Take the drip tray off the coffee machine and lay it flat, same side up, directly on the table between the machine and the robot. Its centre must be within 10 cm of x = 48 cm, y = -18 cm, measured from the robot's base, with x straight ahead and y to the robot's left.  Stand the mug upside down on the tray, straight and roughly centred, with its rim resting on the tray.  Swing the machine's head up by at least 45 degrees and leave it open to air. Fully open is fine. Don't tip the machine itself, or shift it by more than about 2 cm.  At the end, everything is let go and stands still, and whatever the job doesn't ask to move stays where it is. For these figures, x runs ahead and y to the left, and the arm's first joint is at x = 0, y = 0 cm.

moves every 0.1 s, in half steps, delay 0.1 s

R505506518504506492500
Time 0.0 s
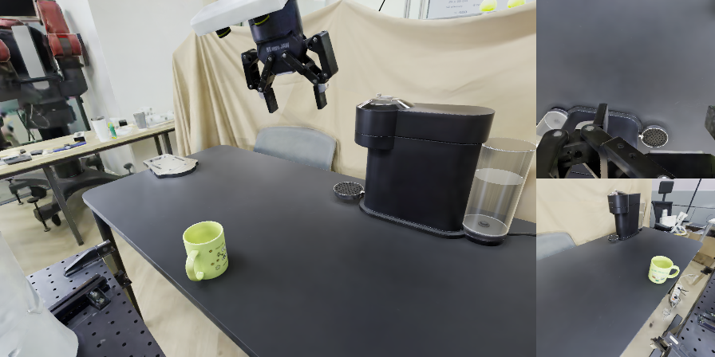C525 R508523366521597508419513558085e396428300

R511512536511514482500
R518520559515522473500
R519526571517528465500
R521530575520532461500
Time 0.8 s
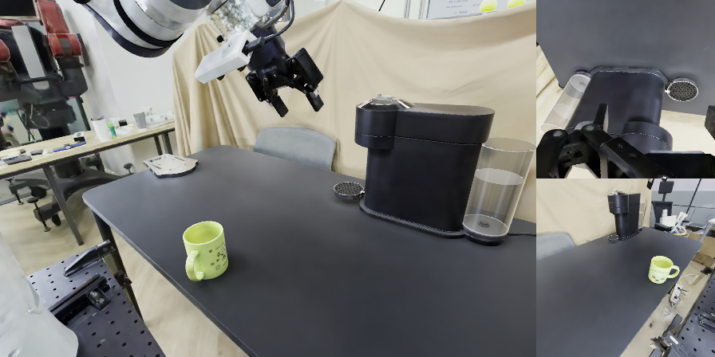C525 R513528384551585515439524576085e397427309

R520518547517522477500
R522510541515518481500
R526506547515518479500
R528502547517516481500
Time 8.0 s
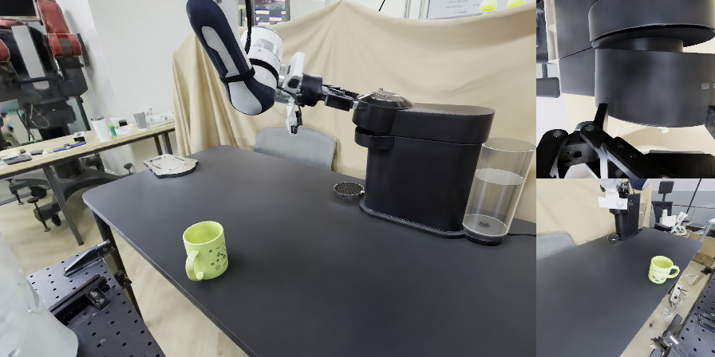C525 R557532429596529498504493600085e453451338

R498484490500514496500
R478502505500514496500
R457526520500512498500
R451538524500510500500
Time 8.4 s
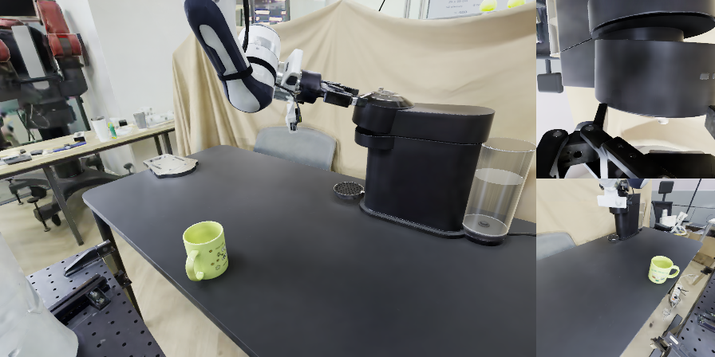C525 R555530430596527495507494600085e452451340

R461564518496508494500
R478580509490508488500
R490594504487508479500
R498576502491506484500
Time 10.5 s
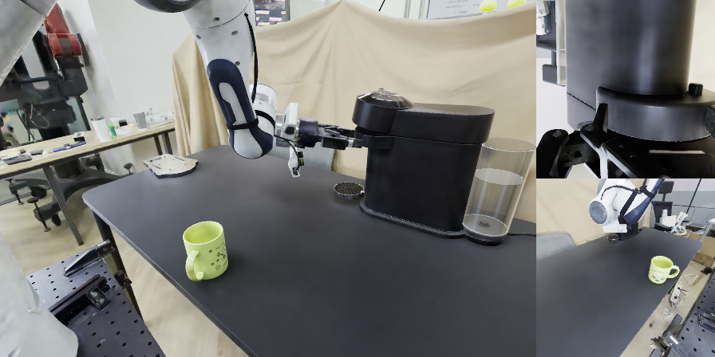C525 R557554429598517491509503600085e458465350

R507422478
R503410476504504502500
R497406476502504504500
R489402478500504506500
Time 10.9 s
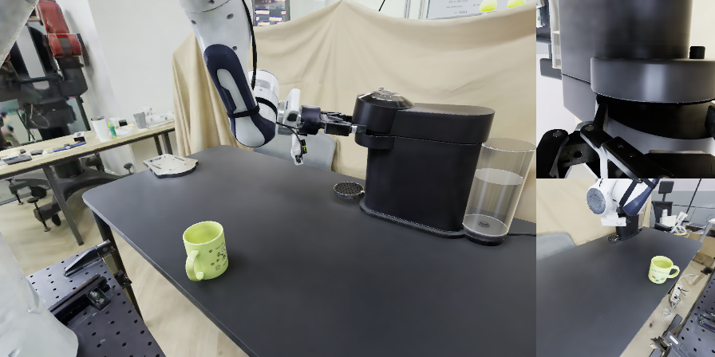C525 R558546430598516492509501600085e457461349

R489382478
R493364472
R499356468
R506362460
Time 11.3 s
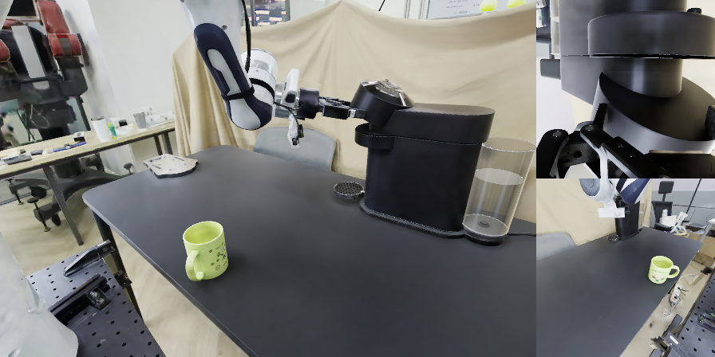C525 R557533431598519491509501600085e453455346

R510376454
R508410456
R502440460
R497464464
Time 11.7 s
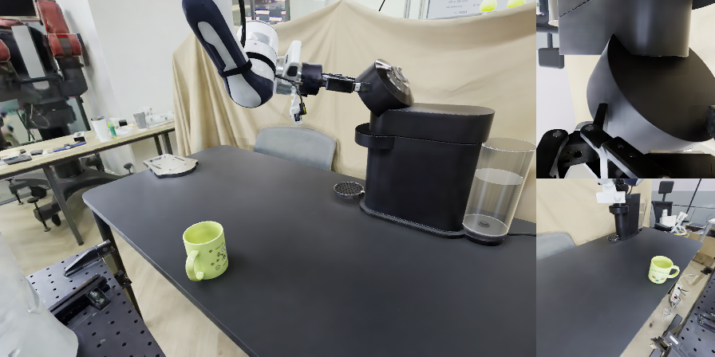C525 R559521430598518492508501600085e449450343

R495476466
R495480466
R495480466
R495482466
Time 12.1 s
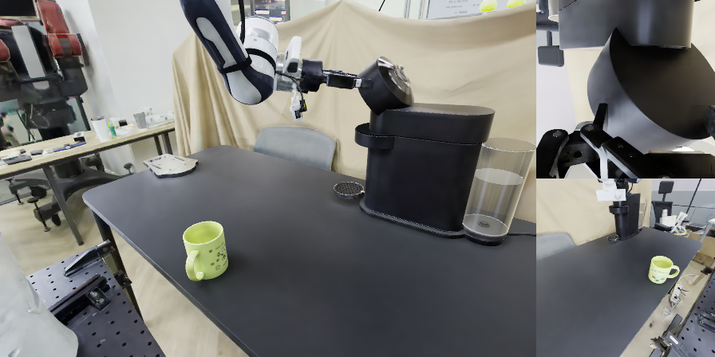C525 R559519429598518492508501600085e448449342

R497486470
R499494476
R501500482
R502504488
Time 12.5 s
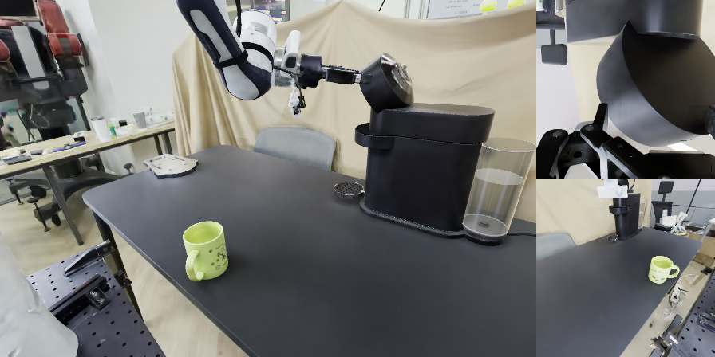C525 R558517427598518491509501600085e447447340

R504508492
R504510494
R504510496
R504510496
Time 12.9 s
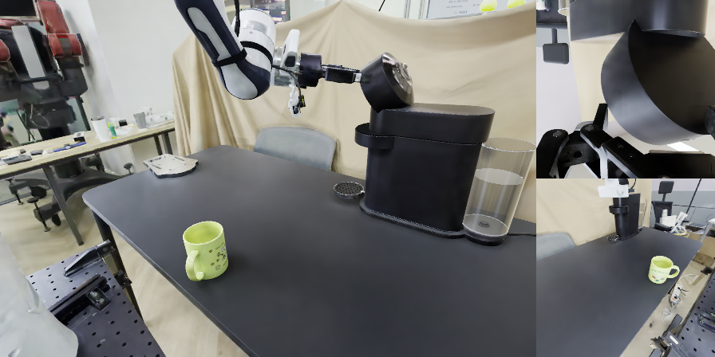C525 R558517425598518490510501600085e446446340

R506510498
R506508498
R506508498
R506508498
R506508498
R506508498
R506508500
R506508500
R506508500
R506508500
R506506500
R504506502
R504504502
R504502504
R504502506
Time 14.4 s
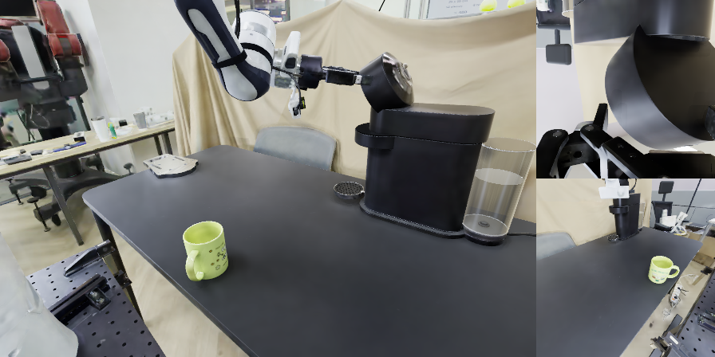C525 R558518425598518489511502599085e446447340

R504500506
R502498508
R502498508
R502496508
R502496508
R481504527
R460510546
R444534554502496510500
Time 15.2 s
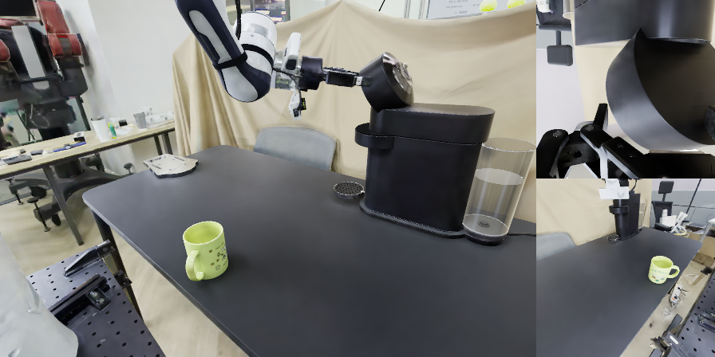C525 R558518425598518489511501599085e447447340

R430562559501494522500
R424580557501492532500
R424590557501490536500
R428588555498488540500
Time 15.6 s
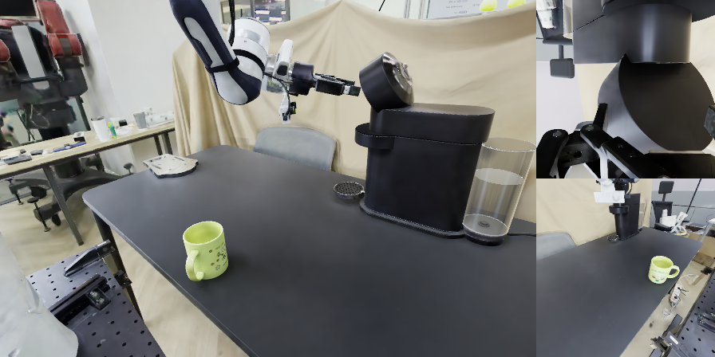C525 R552525429596525488512500599085e447448342

R428590557498486540500
R428590557498484542500
R428588557498484542500
R430590555498484542500
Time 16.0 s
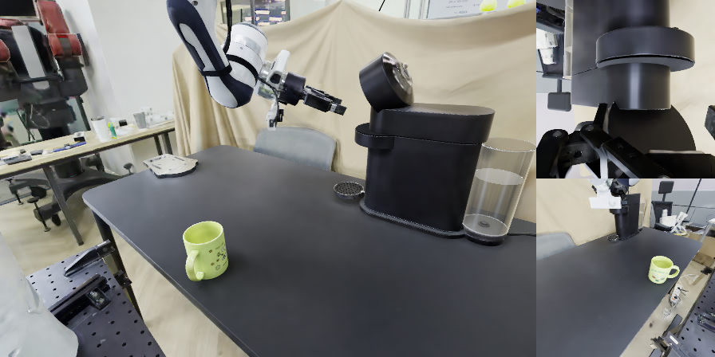C525 R544539434590544490510500599085e449450344

R432592555498484544500
R438590554500484542500
R448594550500484544500
R456600546500482544500
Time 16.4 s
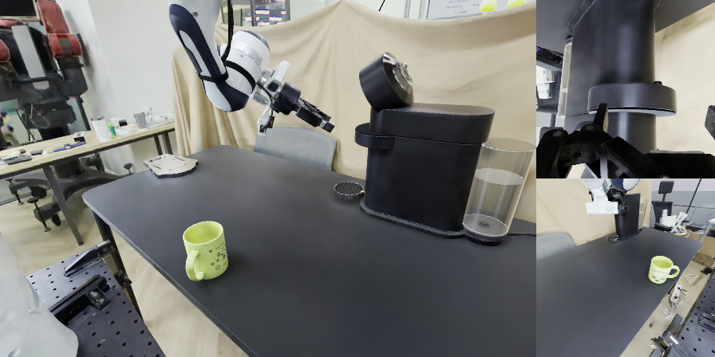C525 R538550437582557492508502600085e451453345

R464594543502482542500
R474598539502482542500
R483598537502484542500
R489600538502484542500
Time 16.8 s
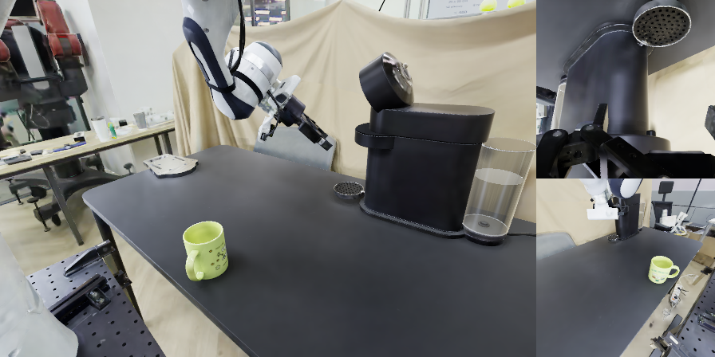C525 R537564438570571494505502600085e457459345

R492600540504484542500
R496602542504484540500
R498600542507484538500
R492570542505484528500
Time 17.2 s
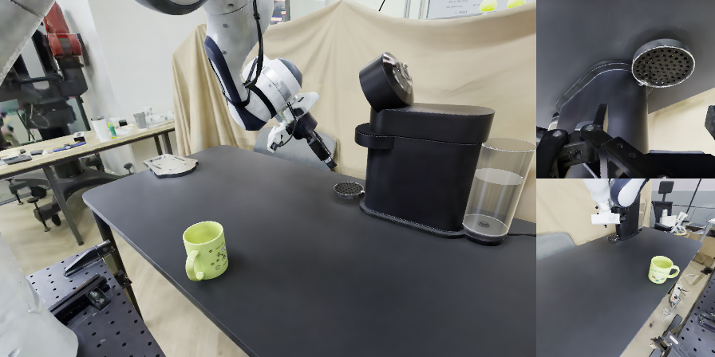C525 R540580438555583496503503600085e464468345

R492562542505486522500
R490552542505486516500
R488548542505486514500
R484536539506488510500
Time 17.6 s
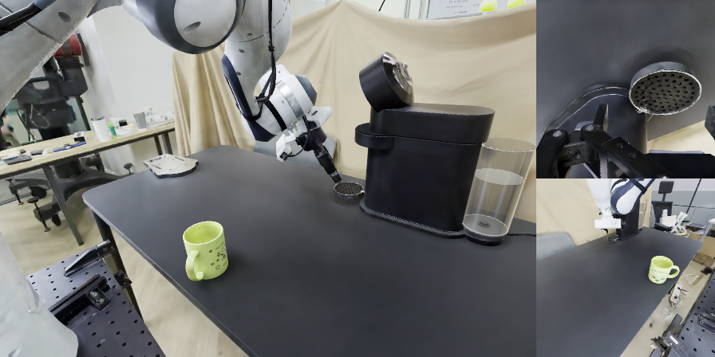C525 R542588439549587497501503600085e468475345

R485532537506488508500
R485526535506488506500
R485522535504488504500
R485520533504488504500
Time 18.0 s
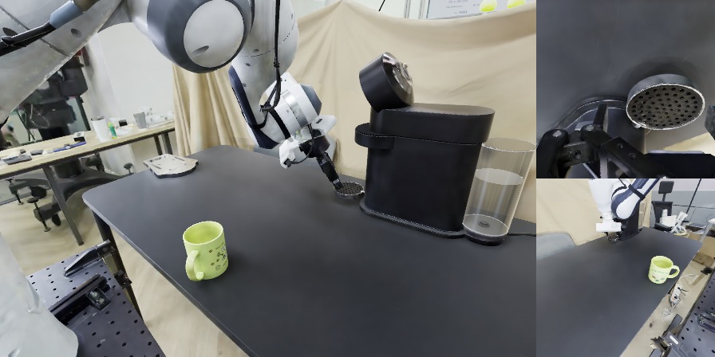C525 R544594439546589498501502600085e470480346

R485518535504488502500
R485516537504488502500
R485516537502488502500
R485512537502488502500
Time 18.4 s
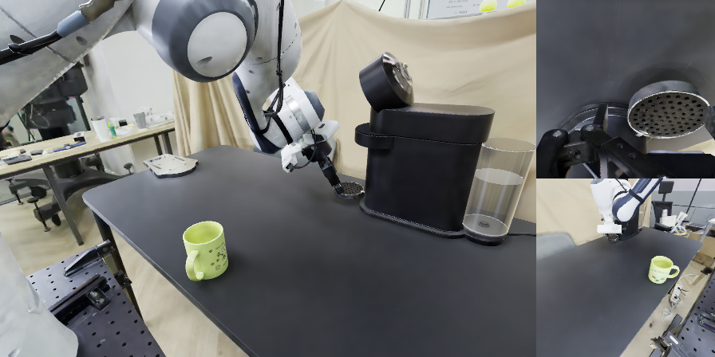C525 R545597439545589498501502600085e471483346

R483506537502488500500
R481502537504488500500
R479498535504488500500
R479496535504488500500
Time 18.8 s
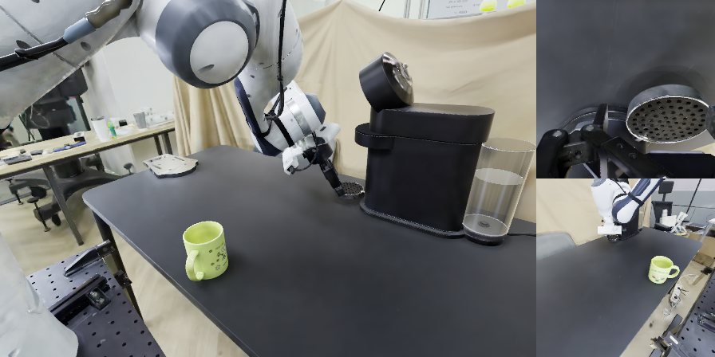C525 R545599439545589498501502600085e471484347

R479496535502488500500
R481496529502490500500
R485498519500494500500
R494498508
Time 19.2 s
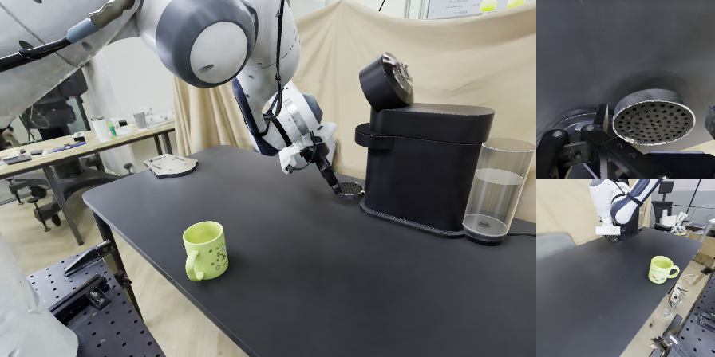C525 R542598444545589501496500600085e471484348

hold
R502498494
R502498494
R498498496
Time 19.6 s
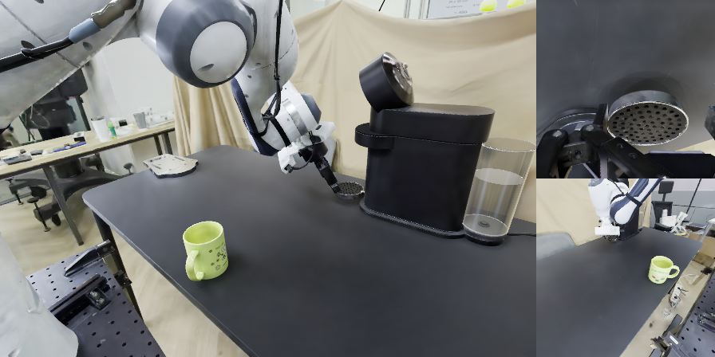C525 R543598444546589501496501600085e470484348

hold
hold
hold
hold
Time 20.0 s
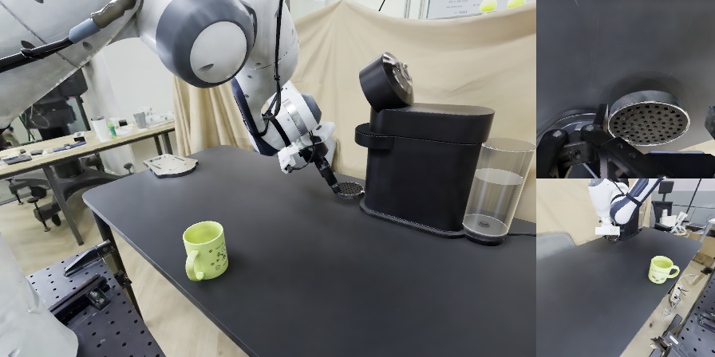C525 R543599444545589501496501600085e470484348

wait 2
R502516496
R504530496
R504536496
R508542498
R510542502
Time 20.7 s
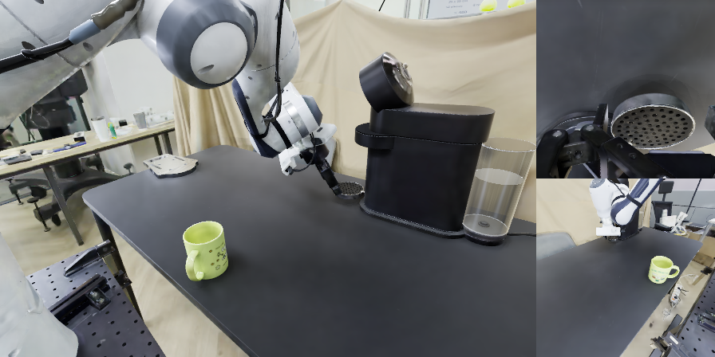C525 R543600442545589501496501600085e471485348

R514540505
R516534509
R520526511
R524522513
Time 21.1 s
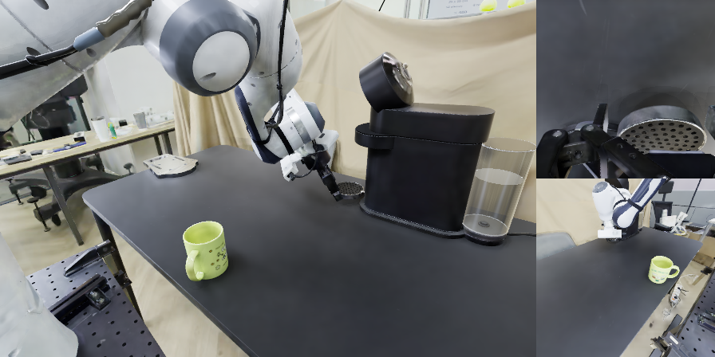C525 R544604441544590501497501600085e471487348

R525518515
R525518515
R522516513
R520516509
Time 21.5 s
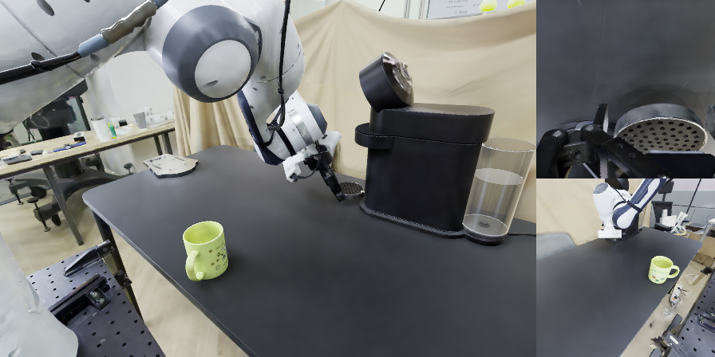C525 R545605442544590501496501600085e472489349

R516514507
R514514505
R512514504
R512514504
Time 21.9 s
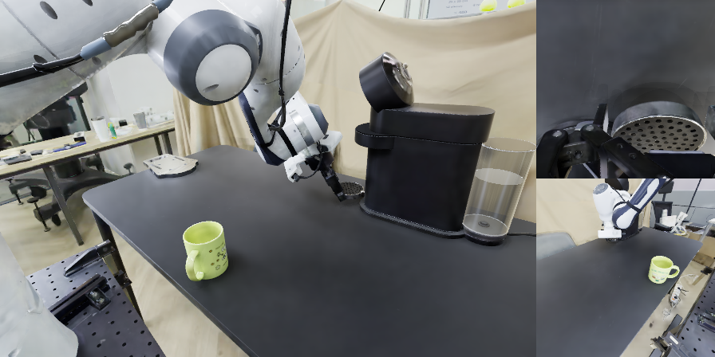C525 R546605443545590502495500600085e472490349

R510514504
R506512502
R504508500
hold
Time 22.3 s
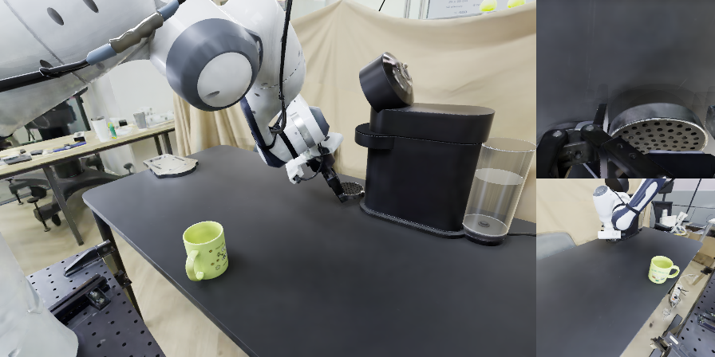C525 R548607443545589502496500600085e472492350

hold
R498496498
R498496498
R498496498
R498496498
R498496498
R498496498
R498496498
R498496498
R498496498500500500460
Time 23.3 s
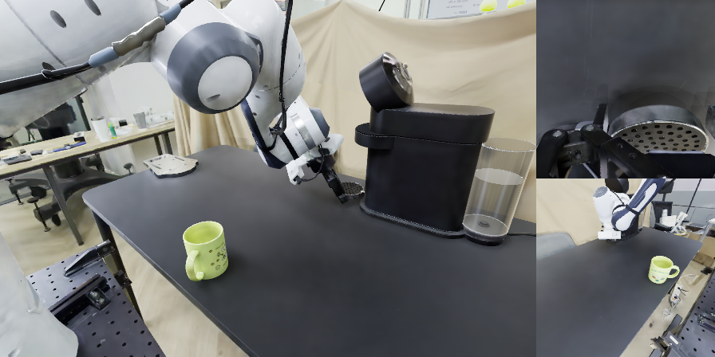C525 R548607443545589502496500600085e472492350

R498496498500500500460
R498498496500500500460
R498498496500500500460
R498498496500500500460
